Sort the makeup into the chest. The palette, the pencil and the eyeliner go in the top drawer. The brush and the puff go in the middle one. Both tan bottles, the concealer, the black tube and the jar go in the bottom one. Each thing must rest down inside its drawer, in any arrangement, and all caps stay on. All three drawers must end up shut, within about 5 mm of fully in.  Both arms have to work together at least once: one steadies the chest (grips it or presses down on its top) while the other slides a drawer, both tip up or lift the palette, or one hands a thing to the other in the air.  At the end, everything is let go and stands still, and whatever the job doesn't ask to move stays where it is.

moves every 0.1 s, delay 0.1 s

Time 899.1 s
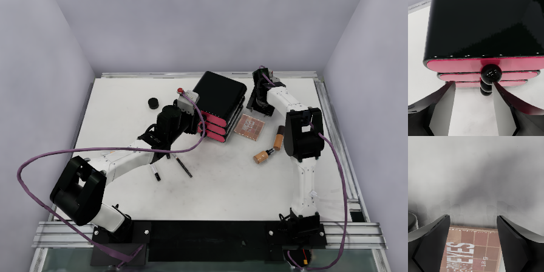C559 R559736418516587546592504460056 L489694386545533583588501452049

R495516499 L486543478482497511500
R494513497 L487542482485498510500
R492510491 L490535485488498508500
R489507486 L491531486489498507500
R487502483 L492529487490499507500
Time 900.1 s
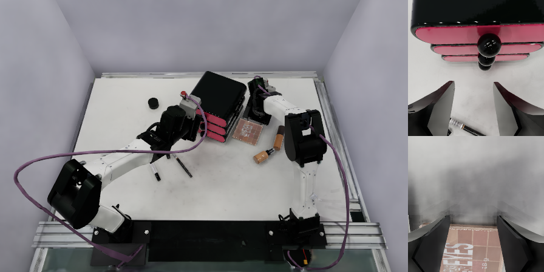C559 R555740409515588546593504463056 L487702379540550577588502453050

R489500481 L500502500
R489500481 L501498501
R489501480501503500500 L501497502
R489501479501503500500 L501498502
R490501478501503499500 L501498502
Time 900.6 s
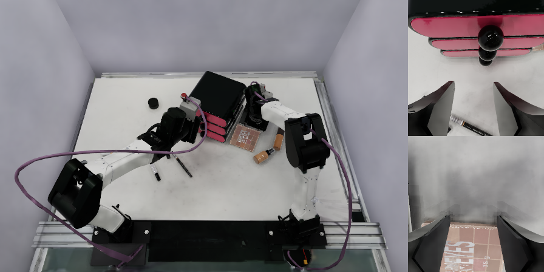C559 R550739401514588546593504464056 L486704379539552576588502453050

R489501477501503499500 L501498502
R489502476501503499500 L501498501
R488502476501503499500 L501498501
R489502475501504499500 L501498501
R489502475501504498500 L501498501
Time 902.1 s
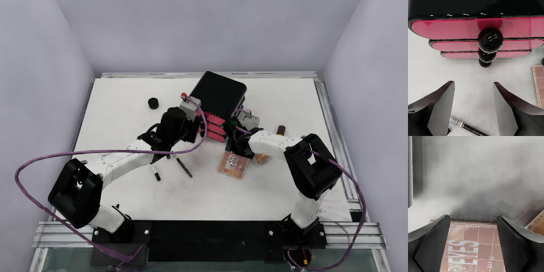C559 R534738370516583554594504466056 L486703379540551576588502453050

R489503478506496496500
R489502482506493496500
R490502487506490496500
R490502489505487496500
R491503489505485496500
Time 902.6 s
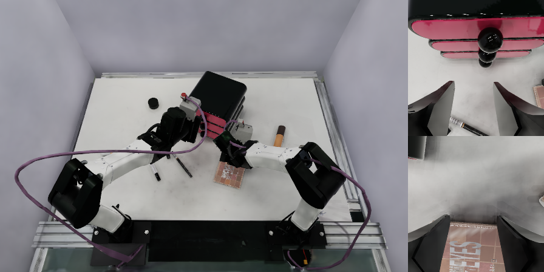C559 R528738361511579560597505476056 L486703379540551576588502453050

R490503488504484496500
R489503487504483496500
R488504485503482497500
R489505487502484497500
R491505488501486497500
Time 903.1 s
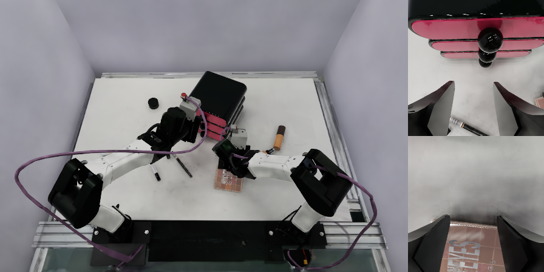C559 R524737357500575566600504495056 L486703379540551576588502453050

R493505492500490497500
R495506494500493498500
R497496500499496498500
R498489504499497498500
R498488505
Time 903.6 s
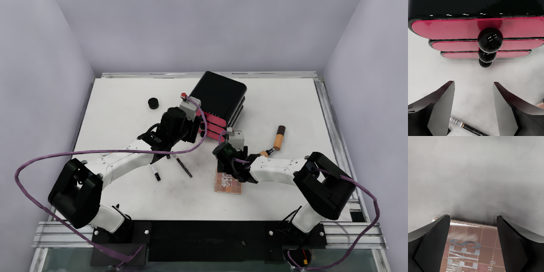C559 R523737355495574567600503504056 L486703379540551576588502453050

R497482506
R497481505
R499482504
R499484504
R500487503
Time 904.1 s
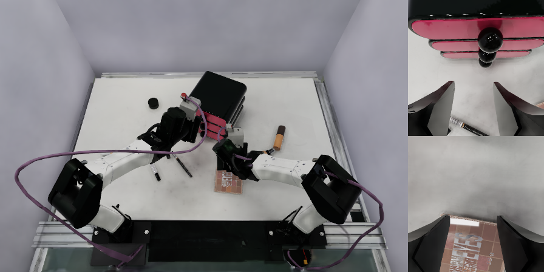C559 R522731356493574567600503507056 L486703379540551576588502453050

R500489503
R500489503
R499488504
R499489504
R499492504
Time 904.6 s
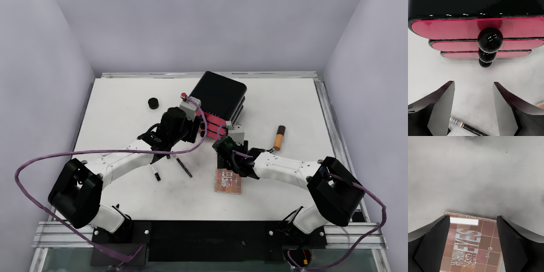C559 R522727356493574566600503507056 L486703379540551576588502453050

R499495504
R499496504
R498496505
R497496505
R497497505
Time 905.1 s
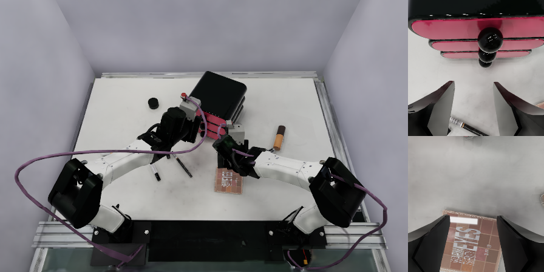C559 R522726356494575566600502507056 L486703379540551576588502453050

R499501502
R502505500
R502506499
R501505500
R500503500
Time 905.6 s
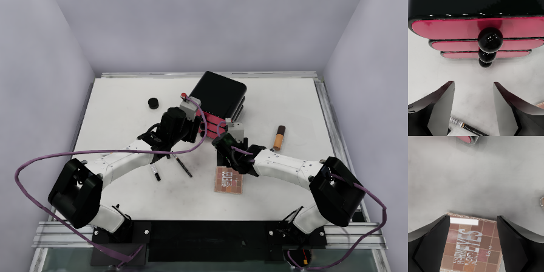C559 R522725357494575566600502506056 L486703379540551576588502453050

hold
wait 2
L502502496497500499500
L503504493495500497500
L507510483489500493492
L510513476484499488492
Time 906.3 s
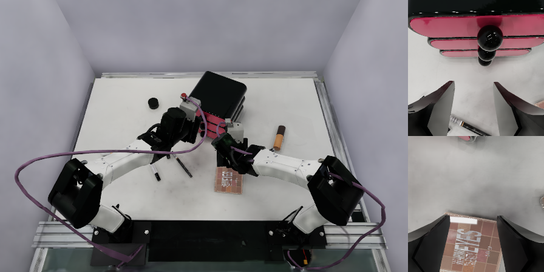C559 R522726357495575566600502506056 L486704378540552575588501453049

R501499499501503502500 L513518468479499485487
R503499497502506502500 L515522462475499484493
R508498493503513505500 L517524459473499483488
R514498489505520507500 L518525457472499482493
R520498485507526508500 L517525457472499482488
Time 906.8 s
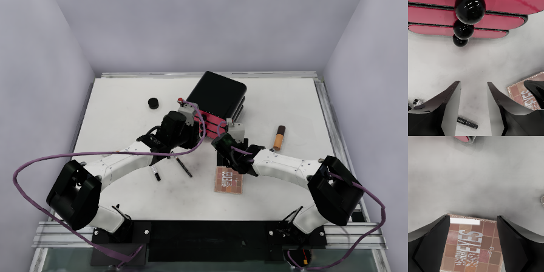C559 R522726357495575566600503504056 L490709370547560565587479456034

R525499481507529508500 L517524456472499482493
R528500481508531508500 L518521457472499482488
R530501482508532507500 L519519458472499481493
R527502486506525504500 L516511470480500485495
R527502487506524504500 L517509474482500486493
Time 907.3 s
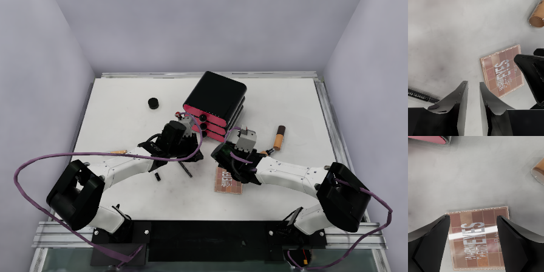C559 R525724351508570571595516474056 L494719355559568543581449471016

R527502487506523503500 L517507477485500486494
R527502486506522503500 L516510477485500487495
R524502488505516501500 L512510482488500490500
R523502490504515500500 L512507485489500492500
R522502491504513500500 L512507488490500492500
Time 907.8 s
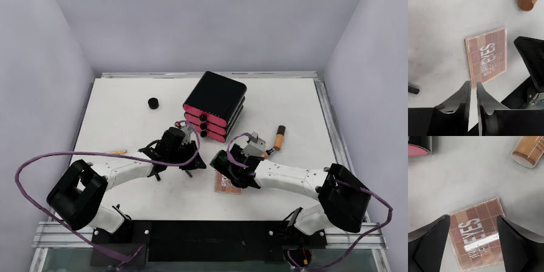C559 R529723348519568571586524455056 L498722347567566533573435482009

R521502490504512499500 L510509487490501493500
R520501491504511499500 L508511487491501494500
R520501492504510498500 L508510487491501495500
R519501493504510498500 L508508488492501495500
R519500493504510498500 L508508488492501495500
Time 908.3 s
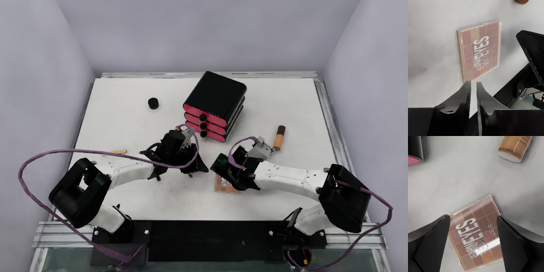C559 R531723347524567570580527447056 L499724344571565528569429488009

R517500493504508497500 L507508490493501496500
R516500495503506497500 L505507492495501497500
R514500496503504496500 L505506495496501498500
R513500497503503496500 L504505496497501498500
R512500498503502495500 L503506496
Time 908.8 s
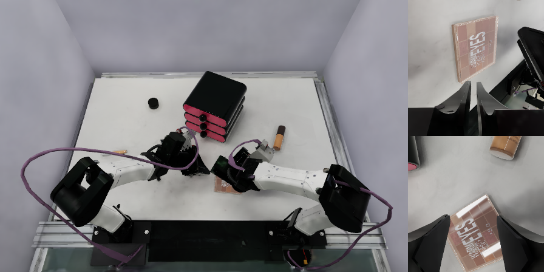C559 R533723345527567570575530442056 L501724342574563525566426492009

R512500498502502495500 L502506496
R511501497502501495500 L502506496
R509502497501501496500 L501504497
R507502498 L501501499
R504502499
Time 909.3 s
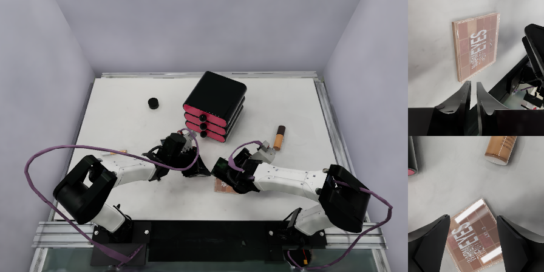C559 R535723345530564571575529441056 L502726341574563523566425493009

hold
hold
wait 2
R499506500 L499507500
R499513499 L499513500
R499524499 L500524499
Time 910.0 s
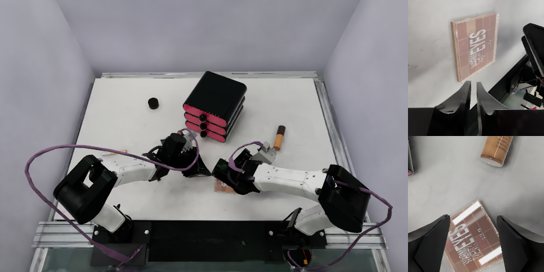C559 R536724345532564570576528441056 L502726341575563523565425493009

R496532500 L502530500
R492532502 L504527501
R488528503501500503500 L507521503503500498500
R487520504502500505500 L507511506504500497500
R488516504502500505500 L507507507505500497500
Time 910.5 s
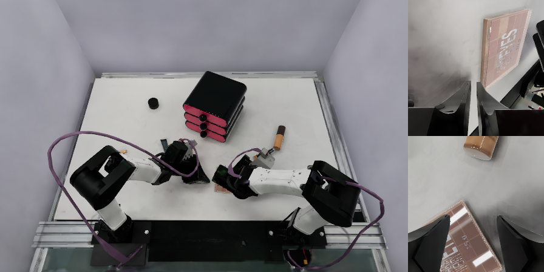C559 R538734343534564569576524440056 L501739339573565520567426495009

R491515503502500504500 L505506506504499498500
R492515503501500503500 L503508504503499499500
R491511502 L502508502
R490509500 L502507501
R487508499498499502500 L502506499
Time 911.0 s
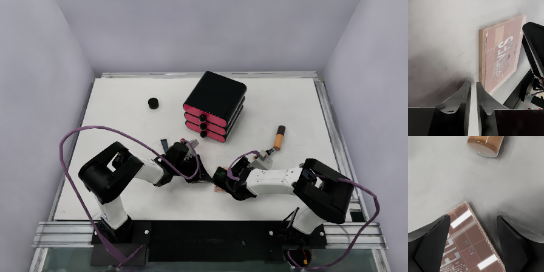C559 R537737345533562572576528441056 L504740340576561522563423492009

R484507498497500503500 L503505499500499503500
R482506499496500503500 L504504499500499503500
R480505499496500504500 L505503500500499503500
R479504498496500505500 L505501502500498503500
R478503498496500505500 L506501503500498503500
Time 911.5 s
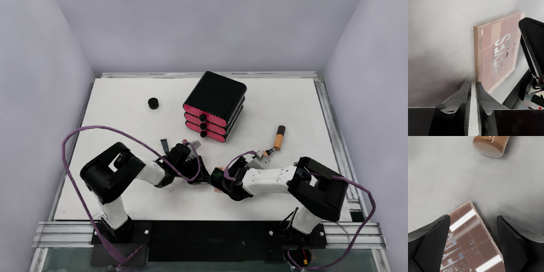C559 R535737346534560573577527442056 L505740339577560521563423492009

R480503498496500505500 L505500504500498503500
R484503497496500504500 L504500505500498503500
R486503497496499505500 L504500505500498503500
R485503498496499505500 L504500506500498503500
R485503498496499505500 L504500505501499503500
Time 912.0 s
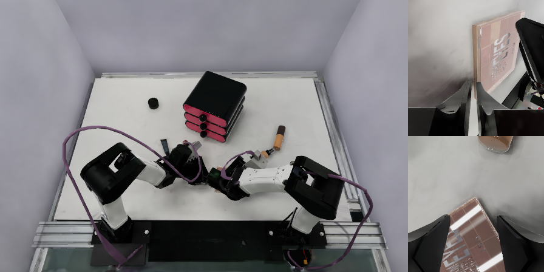C559 R533737346535560572576527441056 L506740338577561521563423492008

R485503498496499505500 L504500505501499503500
R486503498497499505500 L503500505501499503500
R485502499498499506500 L502500505
R485502499498499507500 L501500504
R485502500499499507500 L501500504
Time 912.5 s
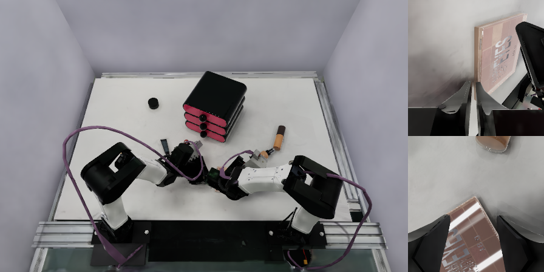C559 R534737345536561571577524441056 L506740339575563521565424494008

R486501500499499507500 L501500504
R486501500499500507500 L501500504
R486501500499500507500 L501500504
R486501500500500507500 L501500504
R486501501500500507500 L501500504
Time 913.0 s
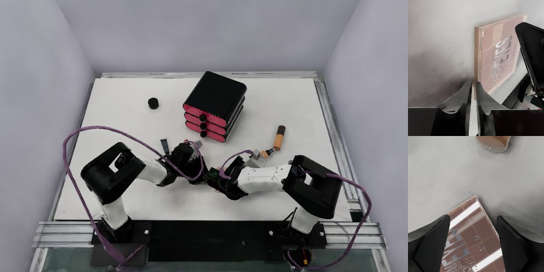C559 R534737345536561571577523441056 L506740339575563521565424494007

R486501501500500507500 L501500504
R486501501500500507500 L501499504
R486501501500500508500 L501500504
R486501501500500508500 L501500504
R486501501500500508500 L501500504
R487499501500500508500 L501500504
R487497501500500508500 L501500504
R487493501500500508500 L501500504
R488489500500500508500 L501500504
R489484501501500508500 L501500504
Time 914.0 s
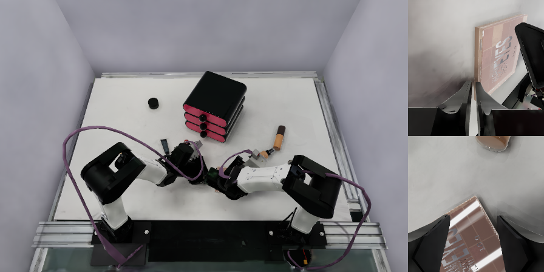C559 R534737345536562570577522440056 L506740339575563521565424494007

R490479502502500508500 L501499504
R489475504503500508500 L501500504
R489471506505500507500 L501500504
R488469508506500506500 L501500504
R488469508506500506500 L501499504
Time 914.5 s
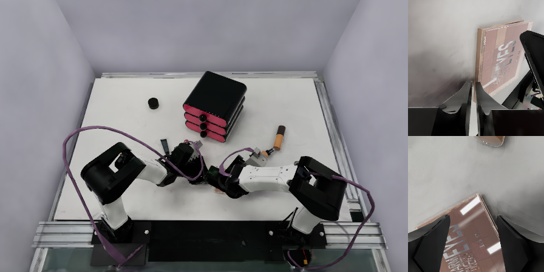C559 R533735343535566567577520440056 L506740339575563521565424494007

R487469508506500506500 L501499504
R487470508506500507500 L501499504
R486471508506501507500 L501499504
R486472508506501507500 L501499503
R486475507506501506500 L501499504
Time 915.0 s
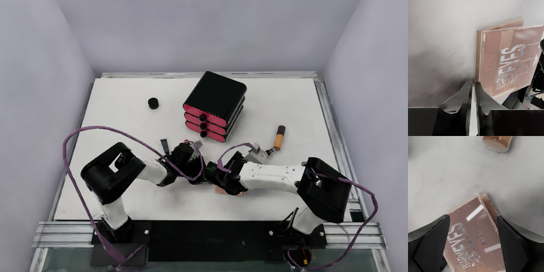C559 R531728344535566567577520440056 L506740339575563521565425494007

R486478507506501506500 L501499503
R486482506507501506500 L501499503
R486485507507501507500 L501499503
R488489506506501507500 L501499503
R489491506506502507500 L501499503
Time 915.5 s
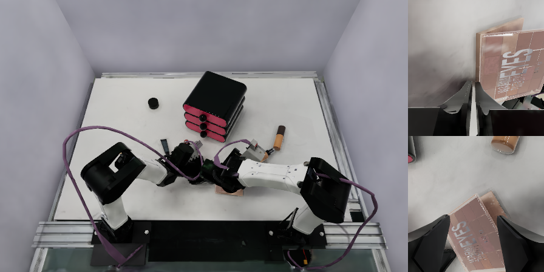C559 R529723344534565567578520441056 L506740339575563521565425494006

R490492506506502507500 L501499503
R490493506506502507500 L501499503
R491493506506502506500 L501499503
R491494506505502506500 L501499503
R491494506505501506500 L501499504
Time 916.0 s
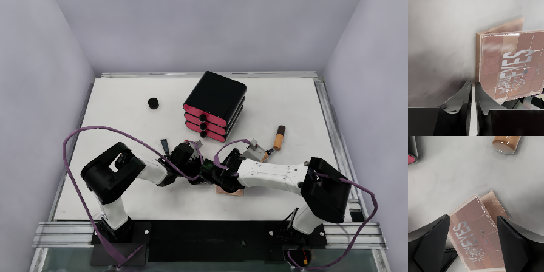C559 R529723344534565568578521441056 L506740339575563521565425494006

R492495505504501506500 L501499503
R493497504503501505500 L501499503
R493498503502500505500 L502499504
R494499501501500504500 L502499504
R495500500500500504500 L502499503
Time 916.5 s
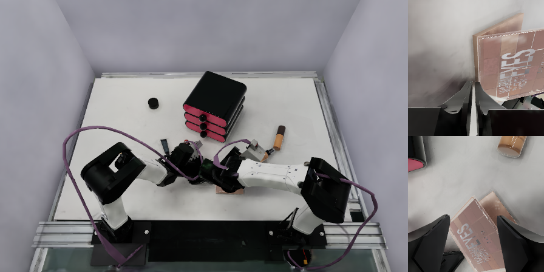C559 R528721346534562571576526441056 L506740339575563521566425494006

R496501499499500503500 L502499503
R496501499499499503500 L502499503
R496501498498499503500 L502499503
R496501498498499503500 L502499503
R496502498 L502499504
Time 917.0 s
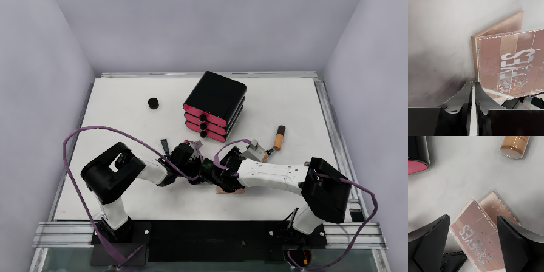C559 R527721346534561571576527441056 L506740339575563521566425494006

R497502498 L501499503
R497502498 L502499503
R497502498 L502499503
R497502498 L502499504
R497502498 L502499503
R496502498498498502500 L502499503
R495502498499496503500 L501499503
R494501498499493504500 L502499504
R494502496499490504500 L502499503
R496506494499487503500 L502499503
R500511492498485501500 L501499503
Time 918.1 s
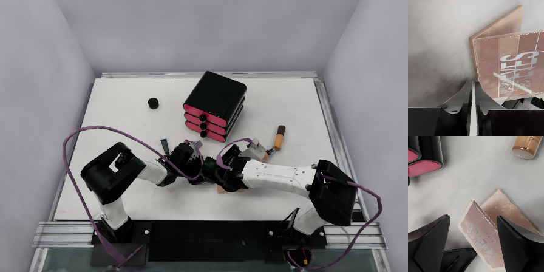C559 R525717348527560575576535445056 L506740339575563521566425494006

R502514490497484499494 L502499503
R503516489496484497494 L501499503
R504517488495483497493 L501499503
R507520487495483495500 L501499503
R510524486494482494500 L501500503
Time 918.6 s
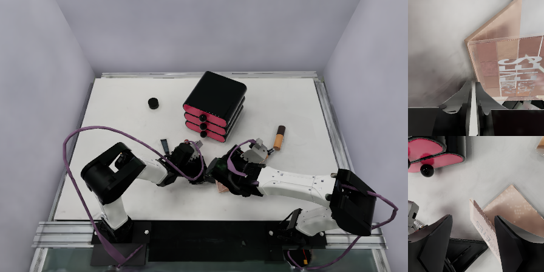C559 R522714348509556582577548458049 L507740339575563521566425494007

R513526487494482492500 L500500503
R518528488495482490500 L500500503
R523524490497484489500 L499500502
R525526491497485488494 L499500502
R526527492498486487494
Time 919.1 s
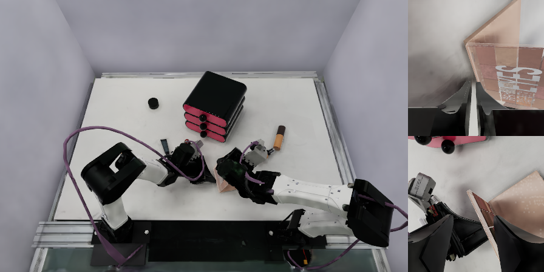C559 R517714345485555582576559474047 L507740339574563522566425493008

R526526494499487488493
R526526495500489490500
R525527496501490492495
R525528496501492493500
R524530497500493492495
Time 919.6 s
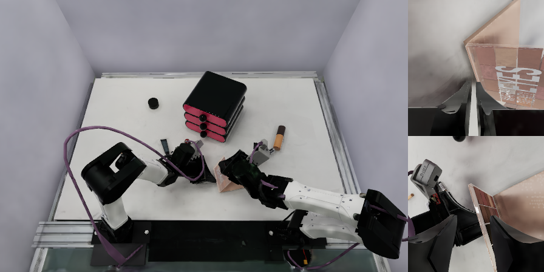C559 R517714344470551581574566486038 L507740340574563523566425492008

R523530497500494492500 L500500498
R520532498499496489500 L500500498
R519535496499498486500 L500500498
R517536496498499483500
R519539496497500481500
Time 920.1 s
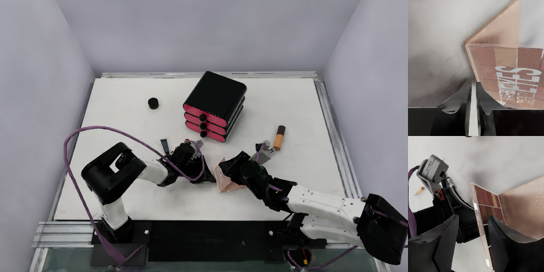C559 R516715344461546580569572492034 L507740340574563523566425492008

R522537496497500481500
R524533497498501482500
R526529498499502483500
R526530498498502483500
R526529498498502483500
R527530498498502483500
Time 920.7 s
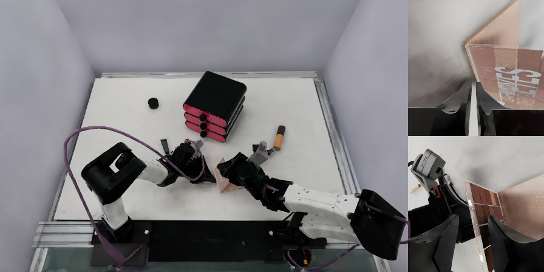C559 R515717343461548579570571492034 L507740340574563523566425492008

R526529498498502483466
R523527498498502485466
R517519498498501489478
R500500500500500500492 L500500500
R500500500500500500494 L500500500500500500500
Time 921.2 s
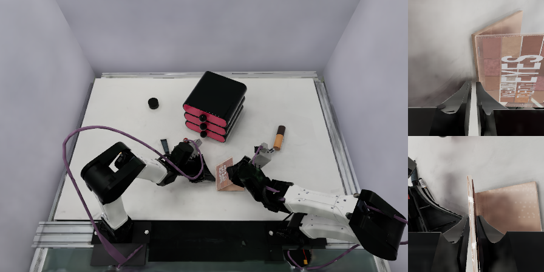C559 R522722344470551581581559492006 L506740341574563524566425493008

R498500499500500501495
R499500499499500502495
hold
hold
R498500498
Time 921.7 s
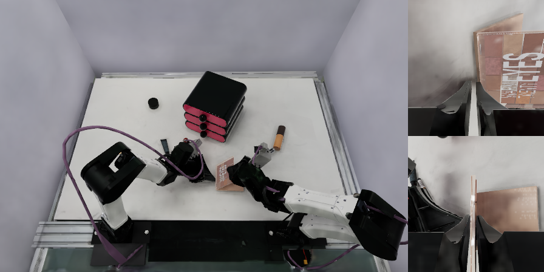C559 R522722344471550581581558493005 L506740341574563524566425493008

R498500498
R498500498
R497499498498500500496 L497496499
R496498497497500498496 L494492499
R494494497496500493496 L488481498
R493490497495500488496 L481471497
R492486497494500483496 L477459498
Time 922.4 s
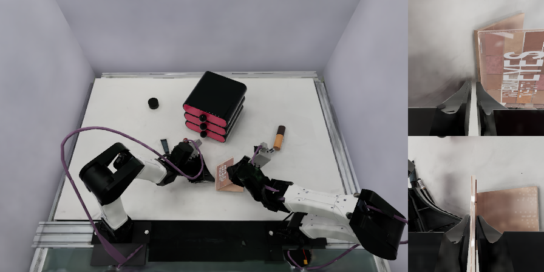C559 R521722344472553580582557491005 L505739340574564523567426493008

R494484497495500481496 L474456500
R498486500497502484496 L478469498
R500484501498502483496 L481476496497501501500
R501483502498503481496 L484476497497501501500
R498478503499503478496 L489478500
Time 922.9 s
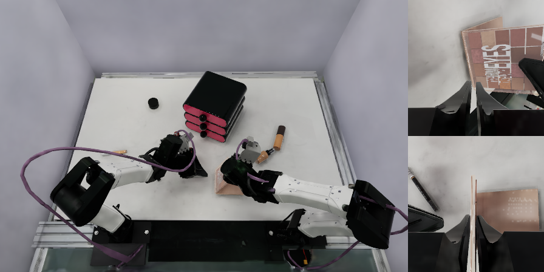C559 R517719342481564574591540490005 L498727340574563524566426493008

R497476504500503477496 L494479502
R502480504501503481496 L499485502
R506483504502503482496 L499490501
R508484504503503484496 L500489503
R505482504503502484496 L501488504502501497500
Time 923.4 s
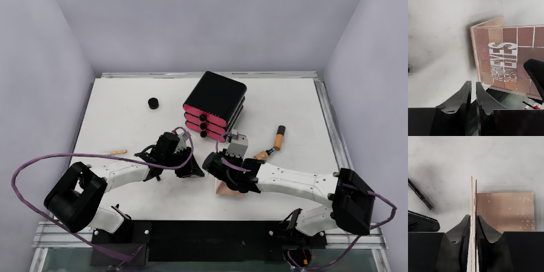C559 R514715342494570571597520489005 L496724339573565522568427494008

R503481505503502486496 L501488505503500497500
R503480505504502486496 L502489505503500497500
R503480505504502485496 L501494502
R504482505504501487496 L501498501
R506484505504501490496
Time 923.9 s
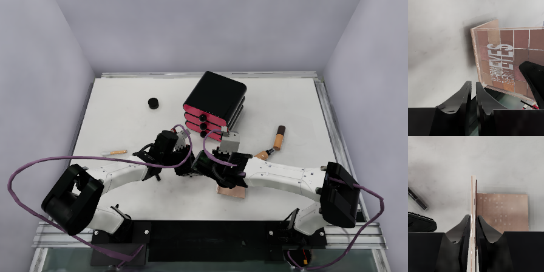C559 R512712342504571570599506489005 L496721340574563523566425493008

R508486505504502493496
R507487505505501494496
R505486506505501496496
R504487506505501496496
R503488506505501497496
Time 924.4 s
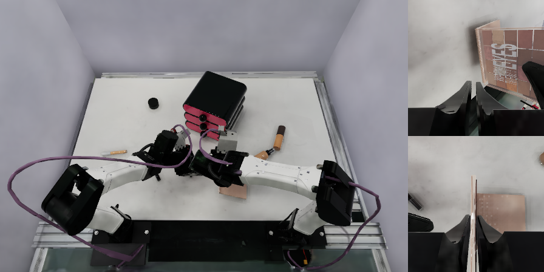C559 R513711342508571570599501488005 L496721340574563523566425493008

R502492504504501498496
R502496502502500498496
hold
hold
L499502500
